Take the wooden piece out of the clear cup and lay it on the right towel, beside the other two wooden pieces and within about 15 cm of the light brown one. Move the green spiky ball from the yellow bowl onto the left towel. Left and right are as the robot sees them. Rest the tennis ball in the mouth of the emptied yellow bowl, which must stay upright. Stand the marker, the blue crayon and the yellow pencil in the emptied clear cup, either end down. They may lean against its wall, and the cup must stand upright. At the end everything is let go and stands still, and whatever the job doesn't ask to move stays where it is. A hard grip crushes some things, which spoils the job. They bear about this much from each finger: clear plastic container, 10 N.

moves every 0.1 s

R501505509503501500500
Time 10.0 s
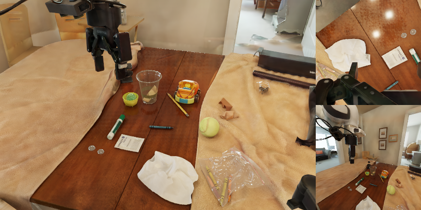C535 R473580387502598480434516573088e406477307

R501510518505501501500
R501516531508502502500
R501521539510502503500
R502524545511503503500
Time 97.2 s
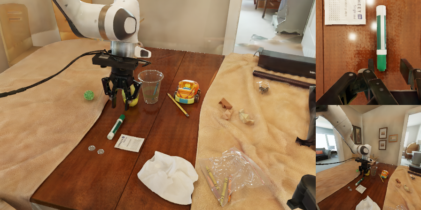C535 R469636433490594467404500528044e438504365

R499498498
R499498498
R498498498
R498498498
R498498498
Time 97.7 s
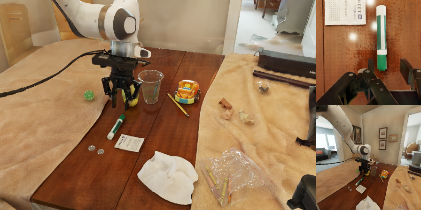C535 R469636434490594467404500528044e438504365

R499498498
R499498498
R500499498
R500500498
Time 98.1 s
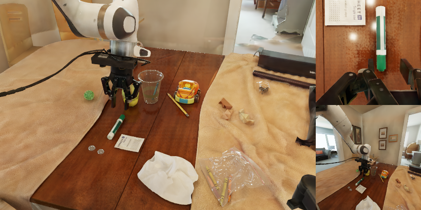C535 R469636433491594467404500528044e438503364

hold
hold
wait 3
R500508500
R501515499
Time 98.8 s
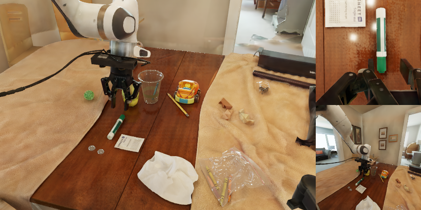C535 R468636433491594467404500528044e438503364

R501522499
R502526500
R503524502
R503522503
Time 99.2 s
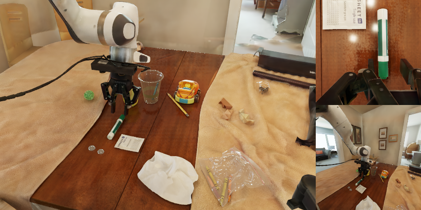C535 R468640431490594466404500528044e438504365

R503519504
R502517504
R502516504
R501516504
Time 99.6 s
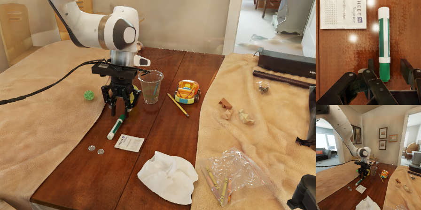C535 R468643430490594466404500528044e439505366

R501517504
R501517503
R502517503
R502515504
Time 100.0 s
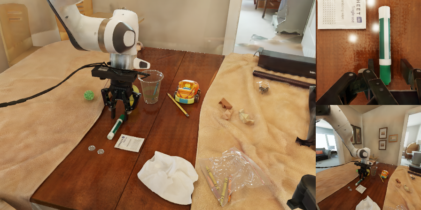C535 R468645430490594466404500528044e439506366

R502512505
R502510505501499500460
R502509505501499500460
R502509506501499500460
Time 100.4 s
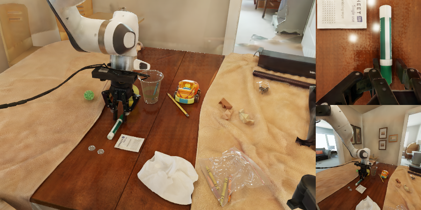C535 R468646430491594466404500528025e439506367

R502508505501500500469
R501506504501500500480
R501506504501500500482
R501506504501500500482
R501506504501500500482
R501506504
R501506504
R501506504
R501506504
R501506504
R501506504
R501506504
R501506504
R501506504
R501506504
R501506504
R501506504
R501495504
R501485503
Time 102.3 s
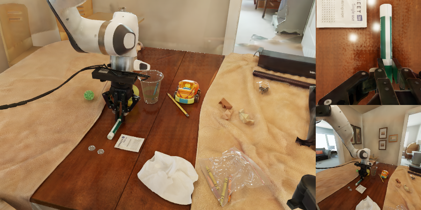C535 R468646430491594467404500527018e439506367

R503472506505500499490
R505459509509500498490
R509450513515500496490
R510446514520500496490
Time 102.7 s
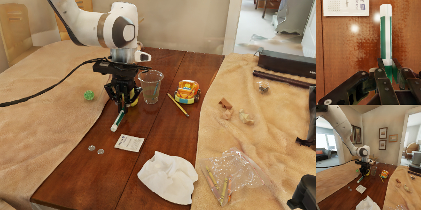C535 R471639436495597476404502528018e438503364

R511446512523500496490
R510447510524499496490
R509449509524499496490
R508451510524498496490
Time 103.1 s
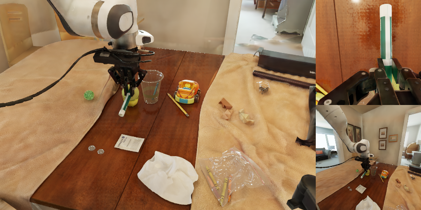C535 R477626444502600500404502528018e435494355

R508452510524498496490
R508452511524498496490
R510453511524498495490
R511453511524498495490
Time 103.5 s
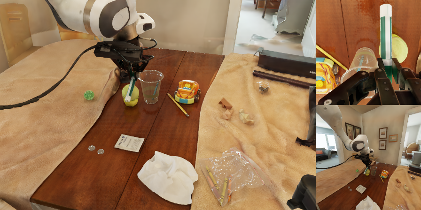C535 R481614451508597525404501529018e433489347

R512454512524498494490
R513455513524498494490
R515456514524498493490
R517458515525499492490
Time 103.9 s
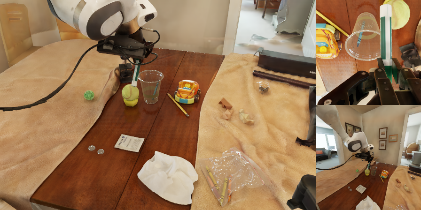C535 R486601459513586549404498528018e433487342

R518465515523498492490
R515475509517499493490
R517483512515498494490
R515489511512499495490
